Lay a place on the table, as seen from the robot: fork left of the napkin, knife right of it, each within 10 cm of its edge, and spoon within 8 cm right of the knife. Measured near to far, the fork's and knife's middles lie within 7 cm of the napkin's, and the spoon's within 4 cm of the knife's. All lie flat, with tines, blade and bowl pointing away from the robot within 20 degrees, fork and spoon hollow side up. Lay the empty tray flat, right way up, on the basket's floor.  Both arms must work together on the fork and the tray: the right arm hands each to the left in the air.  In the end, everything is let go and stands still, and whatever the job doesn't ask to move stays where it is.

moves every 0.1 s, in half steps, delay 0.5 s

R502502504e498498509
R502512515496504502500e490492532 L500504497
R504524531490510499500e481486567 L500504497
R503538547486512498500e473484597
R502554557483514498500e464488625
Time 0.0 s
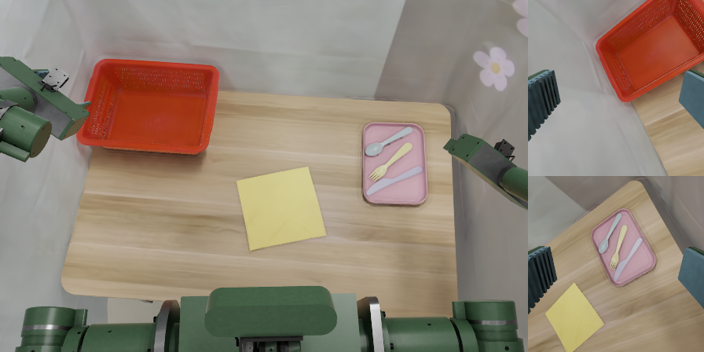C569 R594711340500583556581533452086e584614227 L402694366498581558578538450086e395611244

R498574564481516496500e458498646
R494592568480514495500e454512662
R488606566479514497500e451528668
R483624560479514497500e450546669
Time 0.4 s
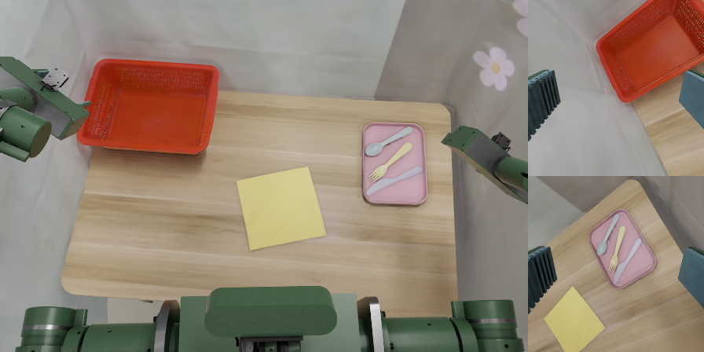C569 R594715347503586551579529446086e580612240 L402694366498581558578538450086e395611244

R478636550479510497500e451562662
R473638535479508497500e456574645
R470638524479508497500e458582628
R469628513483506498500e463580608
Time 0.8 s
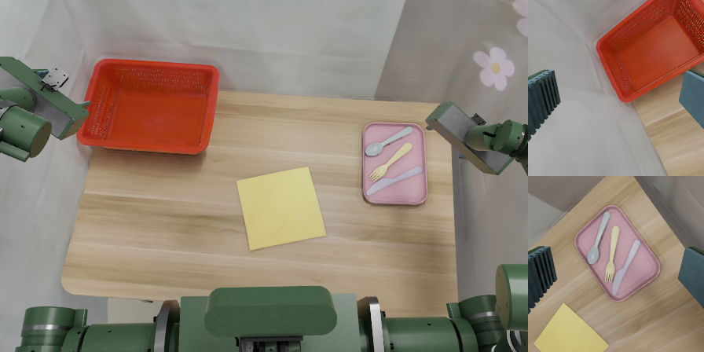C569 R593734361510592537573519434086e571615271 L402694366498581558578538450086e395611244

R472610504487506499500e471572582
R479582499490504499500e477556558
R489548498493502499500e487534532
R497518497e495512512
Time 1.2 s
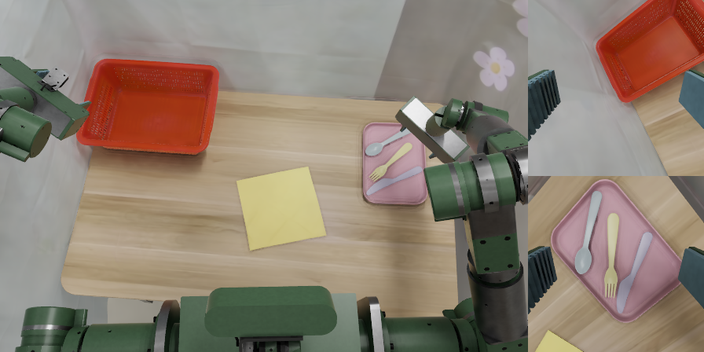C569 R586762371514597522569506428086e562627301 L402694366498581558578538450086e395611244

hold
R504496501
R504496501
hold
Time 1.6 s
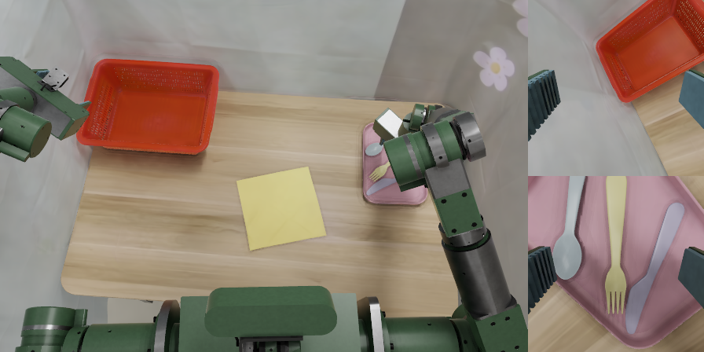C569 R581781371515598513567500426086e557639316 L402694366498581558578538450086e395611244

hold
hold
R500508500500500500486
R500516500500500500486
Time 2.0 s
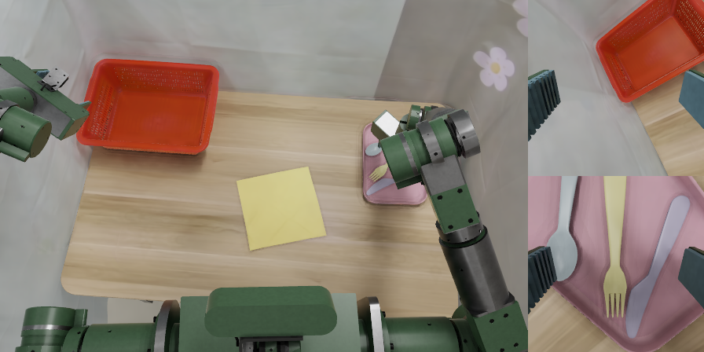C569 R581782371515598513567499426086e557641317 L402694366498581558578538450086e395611244

R500520500500500500480
R500522500500500500484
R501522501500500500479
R500522500500500500483
R500520500500502500480
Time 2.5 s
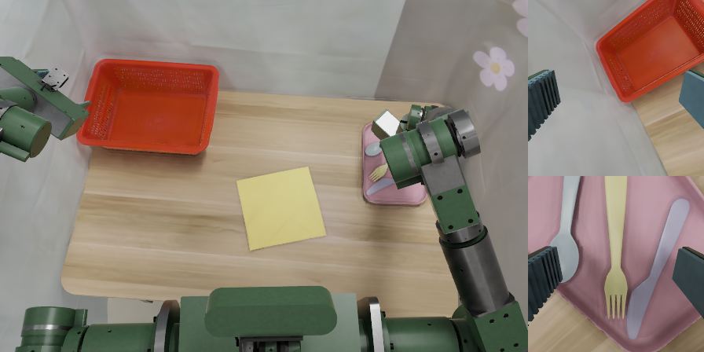C569 R582782371516598514567500426074e557641318 L402694366498581558578538450086e395611244

R499520501500502500485
R499522501500500500494
R500524500
R501522499
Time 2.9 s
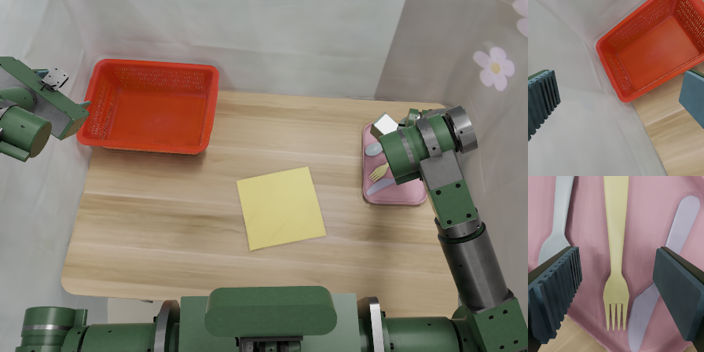C569 R582786371516598514567500426046e557644320 L402694366498581558578538450086e395611244

R500518500
R500514500
R500510500
R500504500500500500469
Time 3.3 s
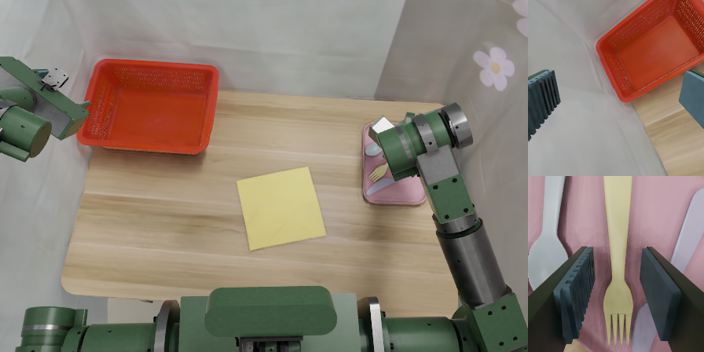C569 R582791372516598514566500425031e558647323 L402694366498581558578538450086e395611244

R500502500500500500469
R500500500500500500485
R500500500500500500490
R500500500500500500490
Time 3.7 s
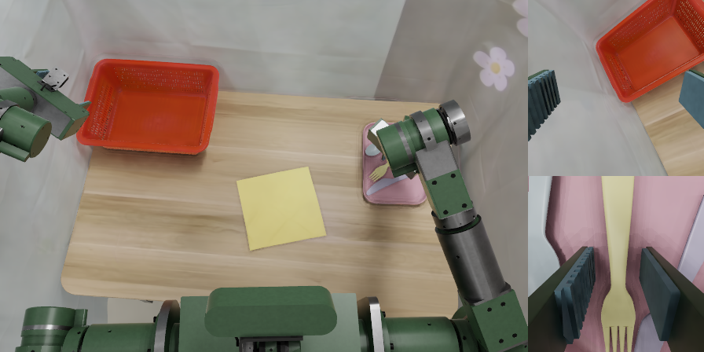C569 R582794372516598514566500425031e558649325 L402694366498581558578538450086e395611244

R500500500500500500490
R500490500
R500480500
R499476501
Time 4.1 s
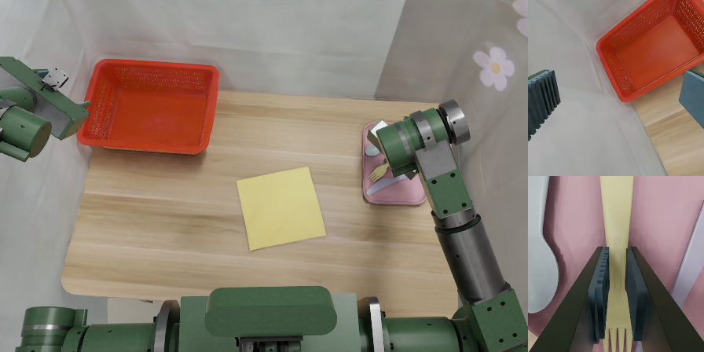C569 R582794372516598514566500425012e558648325 L402694366498581558578538450086e395611244

R500476500
R500476500
R501476501
R501476501
R500476500
R500486500
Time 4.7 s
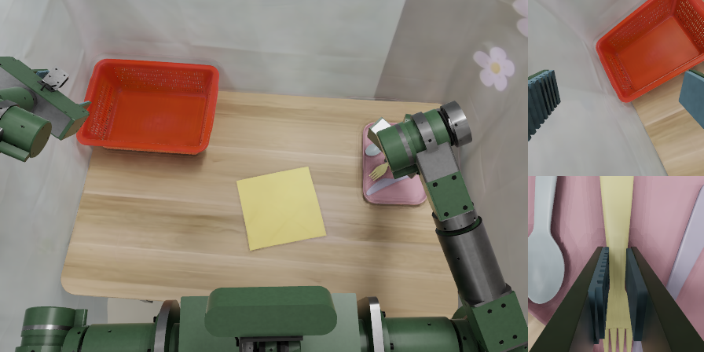C569 R581791371515598513566500425012e558646323 L402694366498581558578538450086e395611244

R500496500
hold
hold
Re501500501
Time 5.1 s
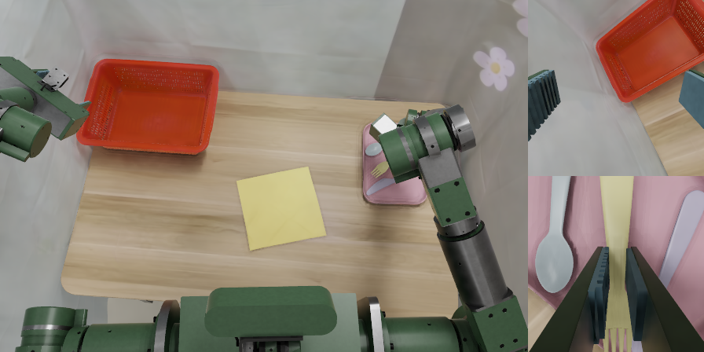C569 R581786371515598513566500425012e557644320 L402694366498581558578538450086e395611244

R497500500499494501490e503500500
R489500500497488500490e503500500
R483502501496484502490e503500500
R480502501496476502490e504500501
R476500500494472500490e504498501
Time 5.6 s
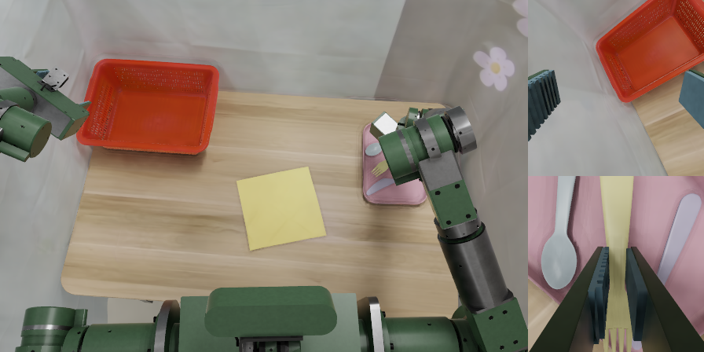C569 R582785371516598514566500425012e557643319 L402694366498581558578538450086e395611244

R470500500493468502490e504498501
R466500501493464502490e504498501
R465498500493460502490e504498501
R462498500492456503490e507498501
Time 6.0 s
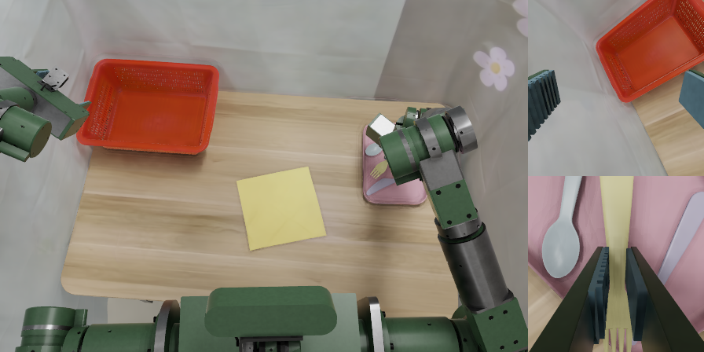C569 R579785371513598513575498434012e557643320 L402694366498581558578538450086e395611244

R460496502493454505490e509498502
R456496500493450505490e507498501
R455494499493446505490e507498501
R455494499494444503490e507498501
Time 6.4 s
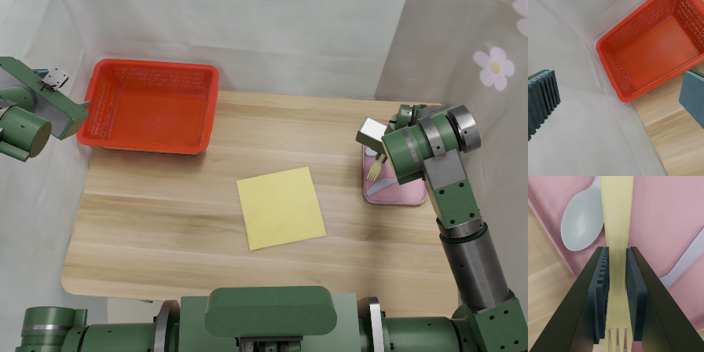C569 R572785371509599510591496458012e558643320 L402694366498581558578538450086e395611244

R455492499496444504490e507498501
R453490498495442506490e508498500
R452488499497442506490e510498501
R452488499497440506490e510498501
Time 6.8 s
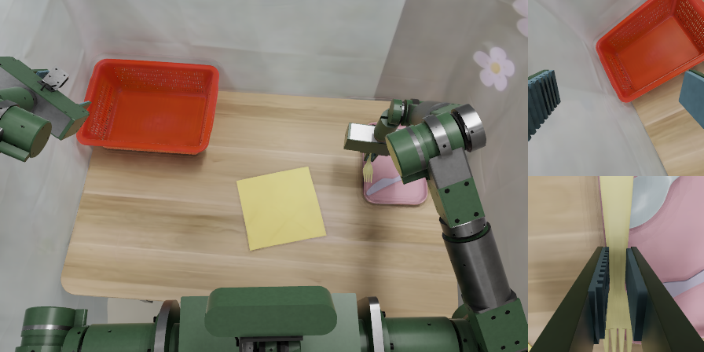C569 R562784371503600507600498496012e560642320 L402694366498581558578538450086e395611244

R456486498497440506490e507498501
R456484498499440507490e508498500
R457484499502442507490e508498500
R459484497502442507490e508498500
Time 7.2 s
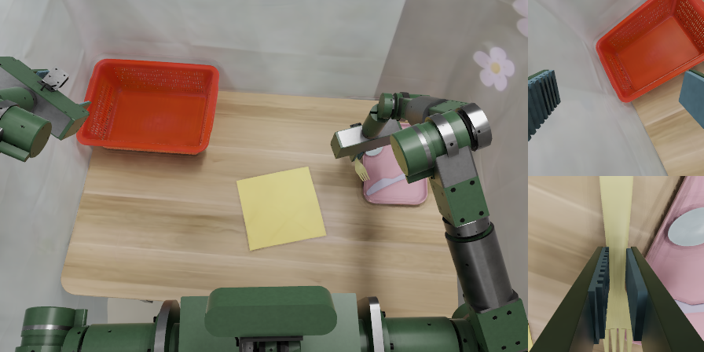C569 R553782370497600504592502539012e562642320 L402694366498581558578538450086e395611244

R459482497502442507490e507498501
R462480497502446507490e507498501
R463480499502448507490e507498501
R466482499505448507490e507498501
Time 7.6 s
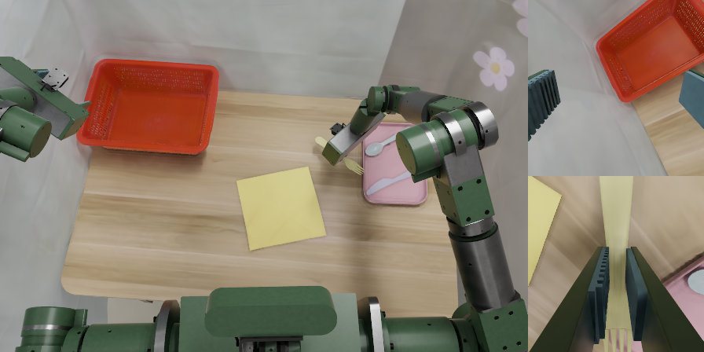C569 R543779370491600500564506576012e563641320 L402694366498581558578538450086e395611244

R469482498505452507490e508498500
R472482498503456506490e507498501
R474482498505458507490e506498500
R477484498505462507490e506498500
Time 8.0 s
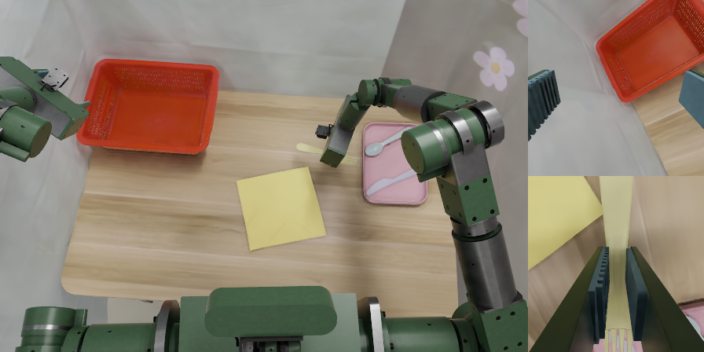C569 R535775369486599496526507596012e565641321 L402694366498581558578538450086e395611244

R479486499504468504490e506500500
R482488499503472503490e504500501
R486490498502476504490e503500500
R490492499503480503490e503498500
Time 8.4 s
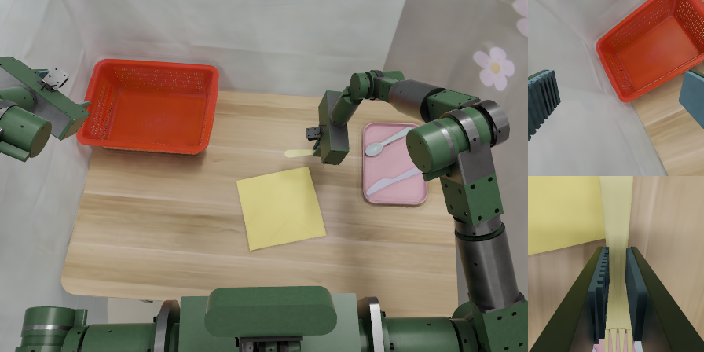C569 R529772368483598494491504599012e566641321 L402694366498581558578538450086e395611244

R493494499503488503490e503498500
R494496500501494501490e501498499
Re500500500
hold
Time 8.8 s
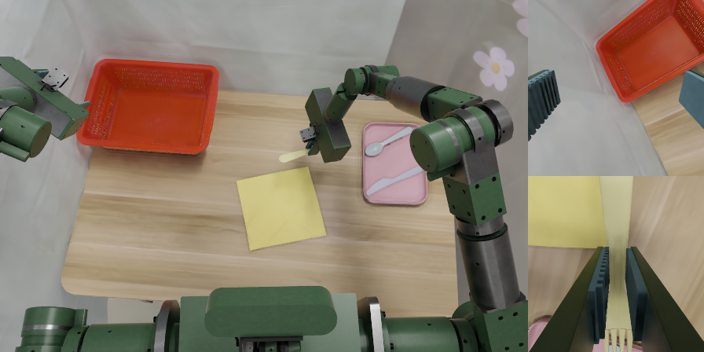C569 R525769368481598492469501595012e567641321 L402694366498581558578538450086e395611244

hold
hold
hold
L513506507499502501500e506498511
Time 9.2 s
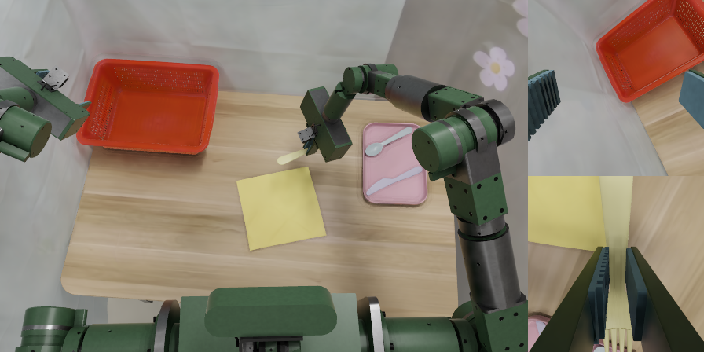C569 R524768368481598493463500593012e567640321 L402694366498581558578538450086e395611244

L549524526494510503500e523496546
L600554548490518505500e546498589
L651588560485526505500e566506626
L692622555479534502500e580520653
L719652534477538498500e587540662
L741678502473540494500e593562665
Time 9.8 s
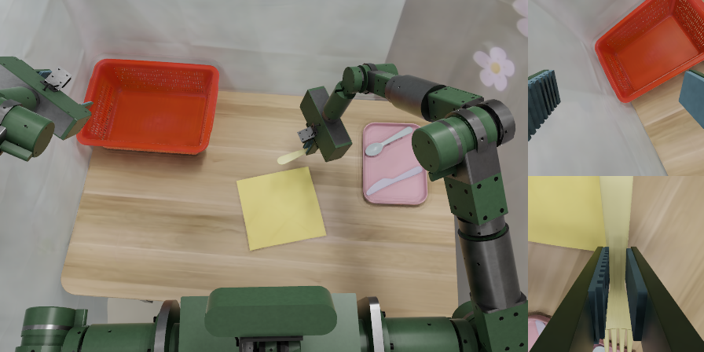C569 R524768368481598493463500593011e567640321 L407696368498582557576538447086e398611250

L745682468470538488500e593580656
L724664437468532484500e584588630
L698642419471528484500e574588606
L648606422477522487500e554572574
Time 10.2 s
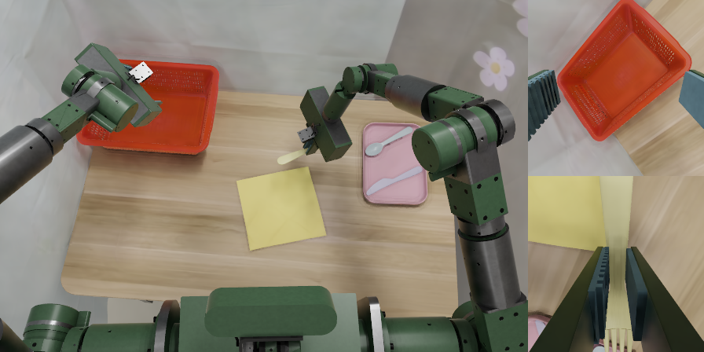C569 R524768368481598493463500593011e567640321 L446719380510589545560531426086e413616277

L589562448486512492500e534546543
L533524479493504496500e512518517
L507504495
hold
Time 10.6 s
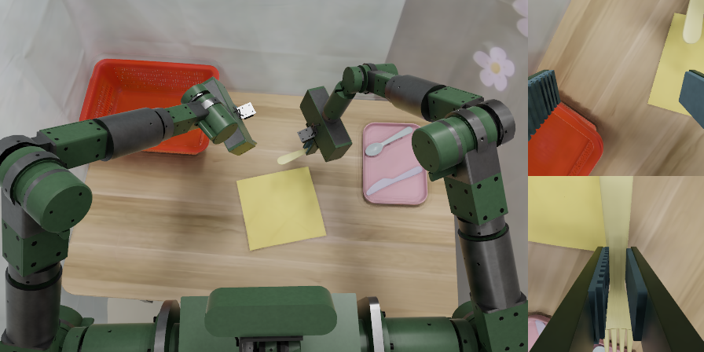C569 R524768368481598493463500593011e567640321 L494753369528594520541508409086e429630303

hold
hold
L501508501500500500486
L504514501500500500486
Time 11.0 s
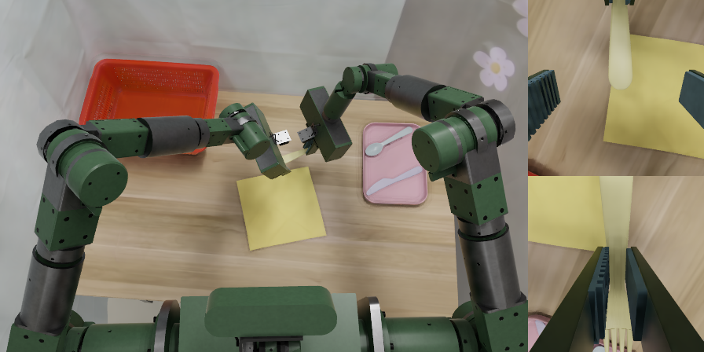C569 R524768368481598493463500593011e567640321 L506761362532594512536500407086e435638311

L503510500500500500495
L503508500500500500485
L504510501501498499486
L506512500501498499494e492510514
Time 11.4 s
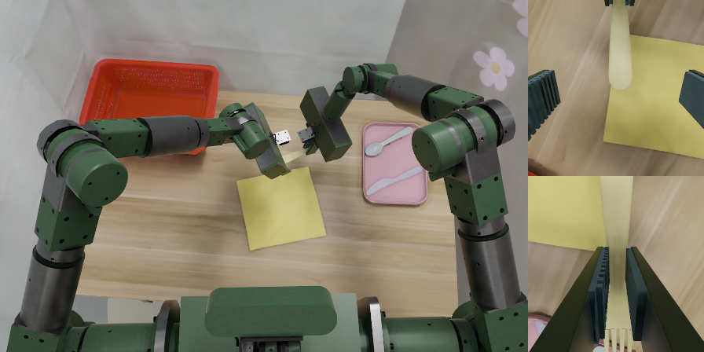C569 R524768368481598493463500593011e567640321 L506762362532594512536500407077e435638311

L503510500500500500485e489512517
L503510500500502500485
L503508500500500500494
L503508500
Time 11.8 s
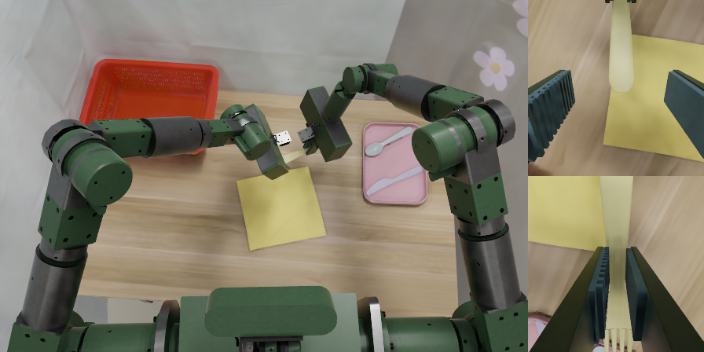C569 R524768368481598493463500593011e567640321 L507764363533594513537500407061e436639312

L501504501
L501504501500500500490e488508513
L503506500500500500490e486510515
L503506500
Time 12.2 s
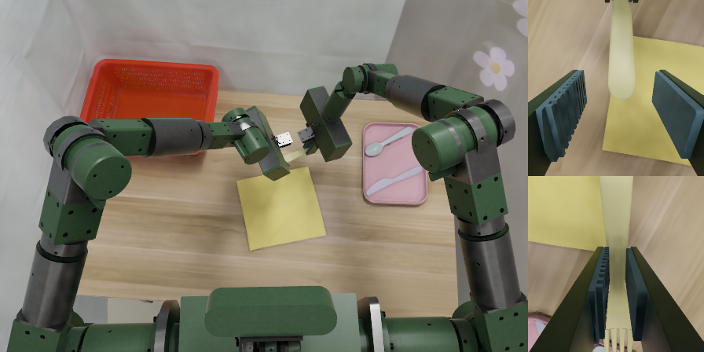C569 R524768368481598493463500593011e567640321 L507766362533594513536500407047e435640314

L501506499
L501506501
L501504501
L501504499500500500493
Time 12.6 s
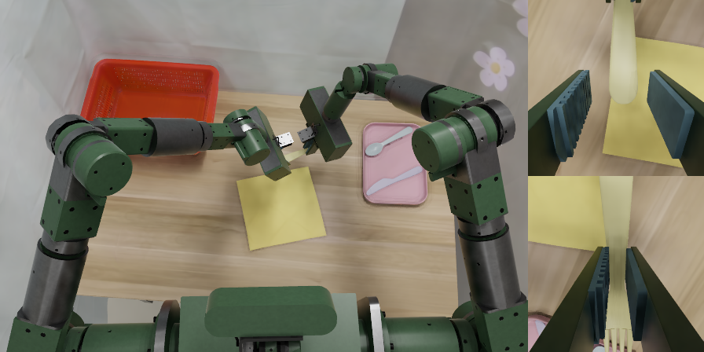C569 R524768368481598493463500593011e567640321 L508767363533593514537501407038e435642315

L501506499500500500493e488508513
L503506500e485512516
L501506501
L501506501
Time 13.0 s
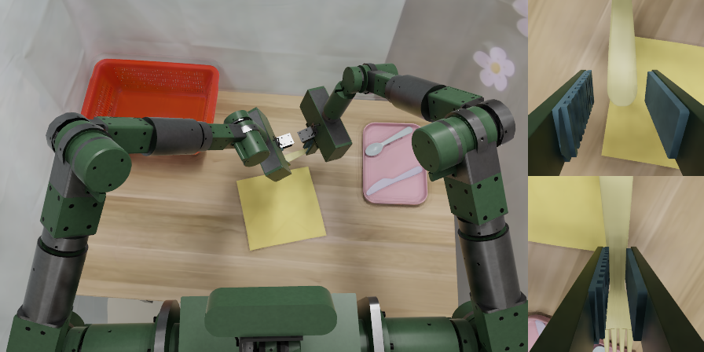C569 R524768368481598493463500593011e567640321 L508768363533594513537500407037e434643317

L500504500
L500500500500500500469
L500500500500500500469
L500500500500500500479
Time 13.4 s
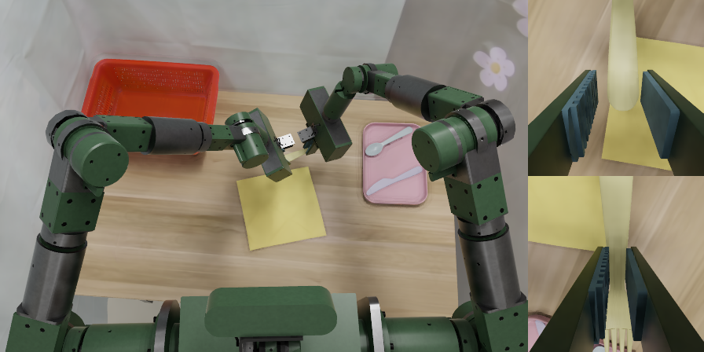C569 R524768368481598493463500593011e567640321 L508769363533594513536500407031e433644318

L500500500500500500479
L500500500500500500479
hold
hold
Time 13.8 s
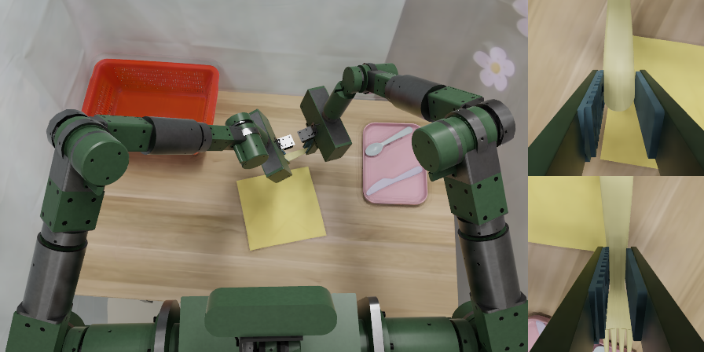C569 R524768368481598493464500593011e567640321 L508770363533594513536500407021e433644319

hold
hold
R501500499500500500520
R500500500500500500520
R500500500500500500510
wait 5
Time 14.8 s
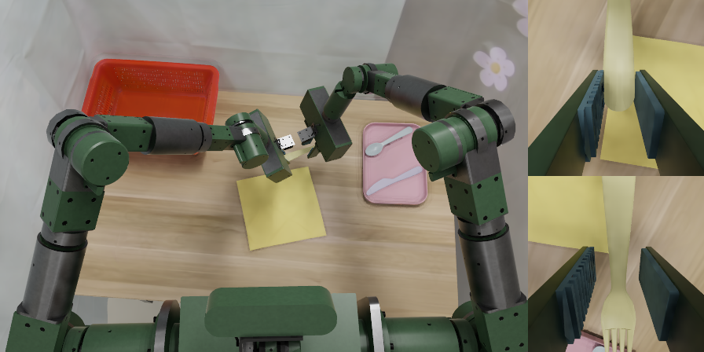C569 R524768368481598493463500593031e567640321 L508770363533594513537500407021e433644319

R501488501
R504478501
R506474503
R507474504e472486474
R514478502e463486472 L493504493500492500490
R520486499 L485508484500486500490e505488486
R524496498500500497500 L484508482500486500490e506486484
R525504496e483496489 L482508481500486500490
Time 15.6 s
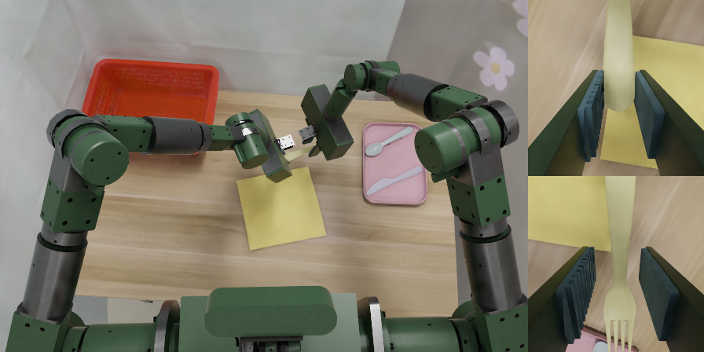C569 R525765368481598492463500593030e567639319 L508770363533594513537500407021e434644318

R525508496e478498488 L484508482500484500490
R525510496503500497500 L482508481501484501490
R525510496 L484508482501484501490
R524508498 L484508482500486500490e518488478
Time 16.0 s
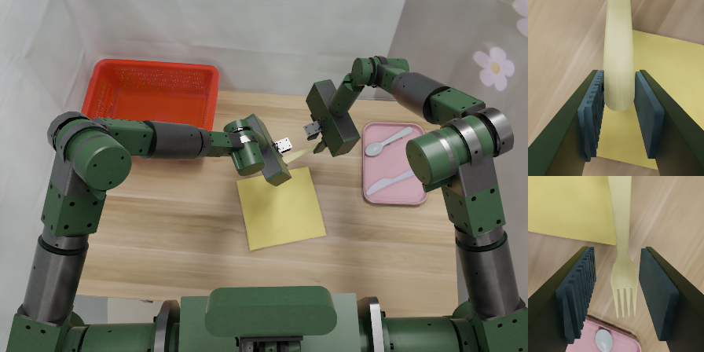C569 R528761369481598493463500593030e564636315 L506771360532594515544500410021e436642316

R524508498500500497500 L484508482500486500490e515490478
R525510496e490500496 L482508481500484500490
R525510496501500499500e490500496 L484508482500484500490
R525510496501500496500 L482508481500484500490
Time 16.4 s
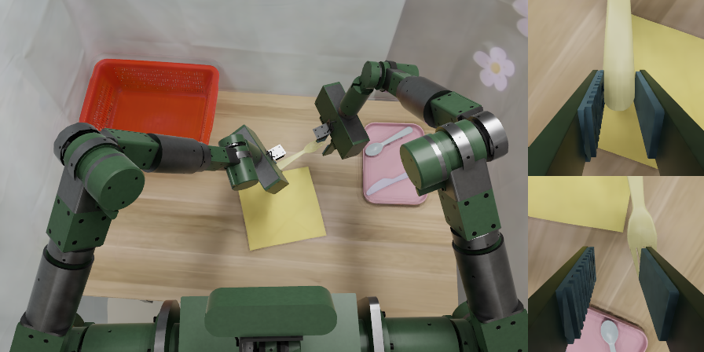C569 R534763367483598493462500593030e562636314 L503773356530594519555500416021e441639309

R527510498 L482508481500484500490
R525510496 L484508482501486501490
R525510496501500499500 L482508481501486501490
R525508496 L482508481500486500490
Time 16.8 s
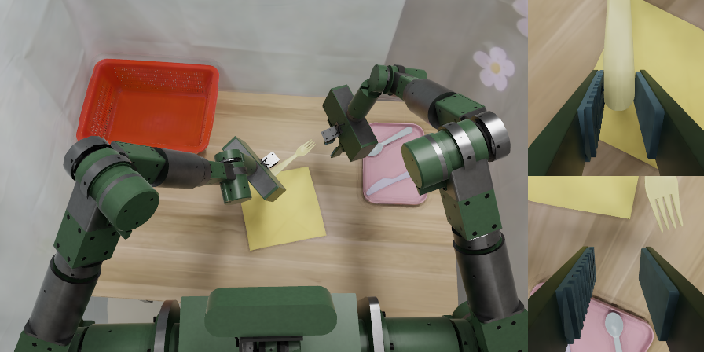C569 R539765367484599494462500593030e563635314 L499775352527594522565499424021e446637303

R525508496501498499500 L484508482500486500490
R525510499501500496500e496502499 L484508482501486501490
R527510498e493502499 L482510481501488501490
R525510496 L482510481503488500490
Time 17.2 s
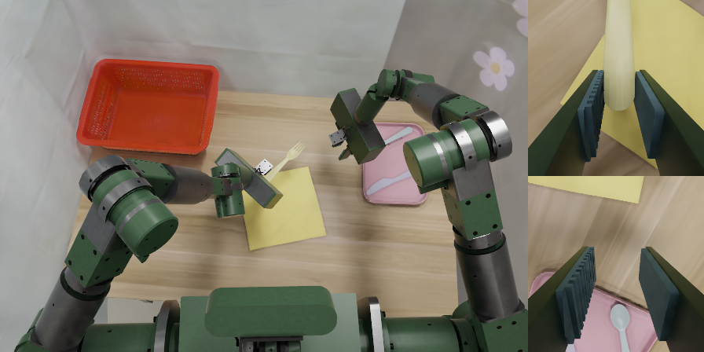C569 R544767366486599495462500593030e563635314 L495776348524594525574499433021e451635297

R525510496501498499500 L482510481503486500490e435508562
R525510496 L485508481500490500490
R525510496500500497500 L484508479499484499490
R525510496e497502500 L482508481500484500490e457518547
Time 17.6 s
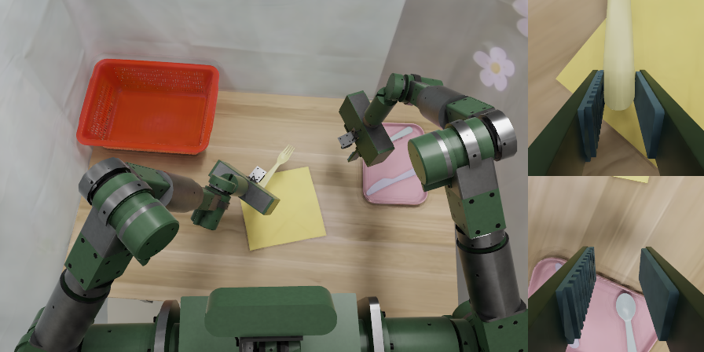C569 R550769366488599496462499592030e565635314 L491778344521594527582499442021e449635299

R525510496503500497500 L482510481500486500490e453524554
R525510496 L482510481497484500490
R525508496 L484510482499484501490
R527508498500498497500 L484510479500484500490e473526538
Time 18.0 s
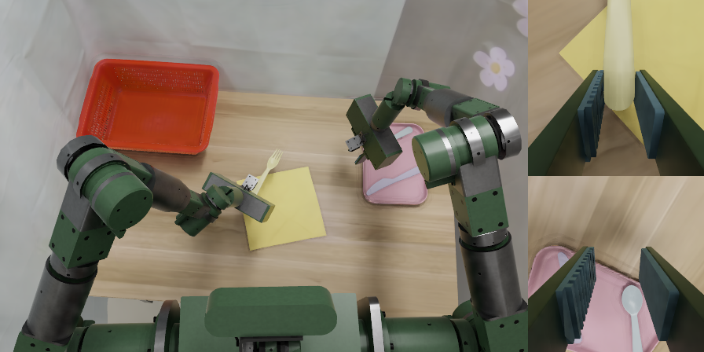C569 R555771365489599496461499592030e566635315 L487780340517594530588499452021e441637306

R525510496e499502504 L484508479500484500490e462530547
R525510496500500497500 L482510481500484500490
R525510496 L482510481500484500490
R525510496503500497500 L482508481500484500490e485522525
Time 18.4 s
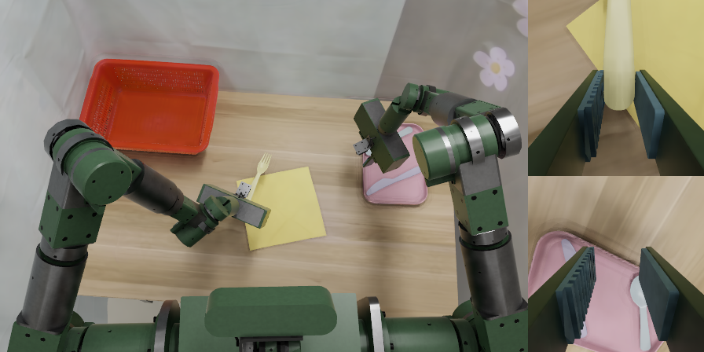C569 R561773364491600497461499592030e567635315 L483782337513594532593499463021e435640313

R525510496 L484508479500486500490e483528530
R525510496 L484510479499484499490
R525510496500500497500 L482510481500484500490
R525510496e499504504 L482508481500484500490
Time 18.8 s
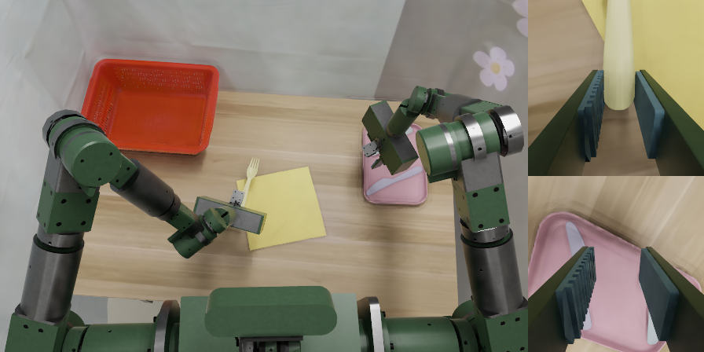C569 R566775364493600497460500592030e568635316 L480784332509594533597499475021e432644319

R525508496501498499500 L484510479499484501490e498520517
R525508496 L484510482499486501490e495524520
R524510498500500497500 L484514479500484500490
R521508498e499504504 L487516482500484500490
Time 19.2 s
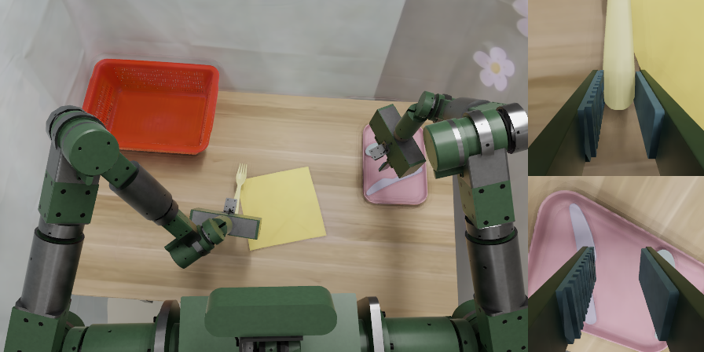C569 R571777363494600498461499592030e571636317 L476786328505594534599499487021e431648323

R520508496501500499500 L491520489500492500490e502532521
R518508498 L494524495e497538527
R515506498501500499500 L500524494
R514506497 L500518497
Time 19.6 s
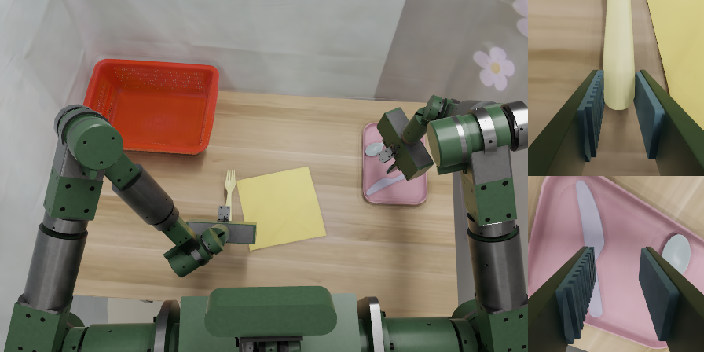C569 R577779362496600499460499592030e572636318 L472788324501594534600500499021e432652326

R513504498 L500514497
R513504498500500497500e494504503 L500510500
R511504497e492504503 L500504500e492514512
R510504498 Le491512510
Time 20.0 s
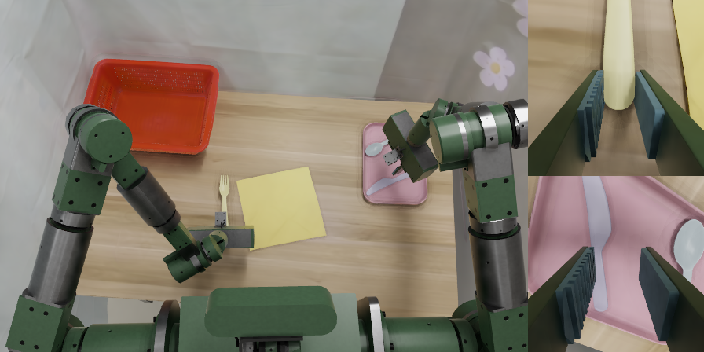C569 R580780362497600500460499592030e573637319 L471793322500594534600500502021e433657329

R510504498 L501502499499500499514
R508504500 L500502500500502500512
R508502500 L500500500500502500507
R507502498
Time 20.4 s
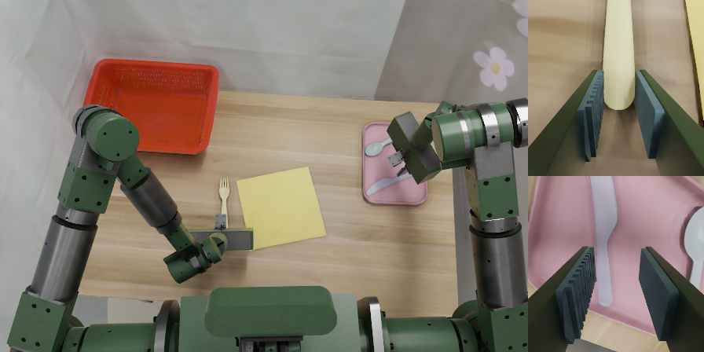C569 R583781361498600500460499591030e574637320 L470795322499594534600500502021e433660330

R506502500 L500492497
R506502500501498499500 L500486494
R503502500e492502500 L500488497
R503502500 L500488497
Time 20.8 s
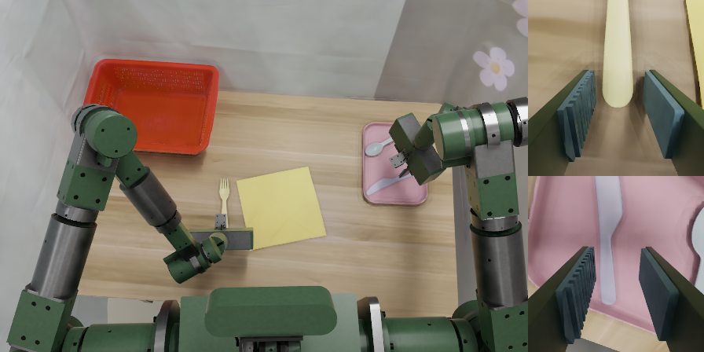C569 R585782361498600500460499592030e575637321 L471795322500594534600500502033e432661331

L501486496
R503500500 L501486496
R501500499 L500492497
R501500499 L499492499
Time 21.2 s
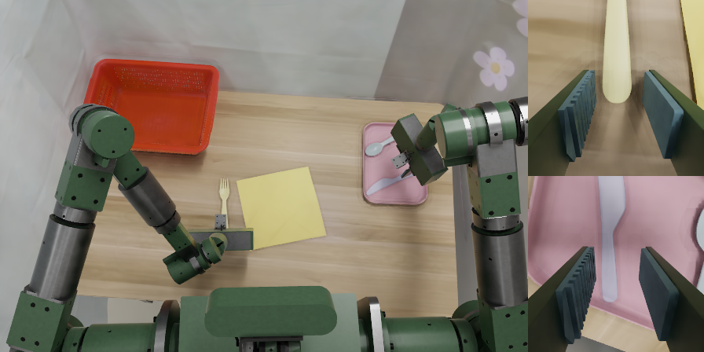C569 R586782361499600501459499591030e575638321 L471793322500594534600499502033e432660330

R503500500 L500492497
R503502500 L500490497
L500492497
L501492499
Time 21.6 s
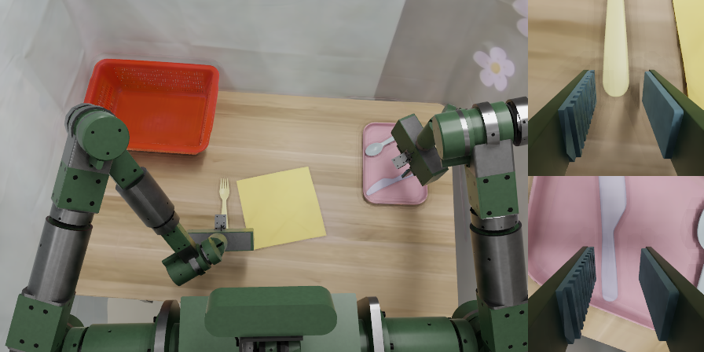C569 R586782361499600500459499591030e575638321 L471791321500594534600499502033e431657329

L501494499
R503500500 L500496500
L499496499
L499494499
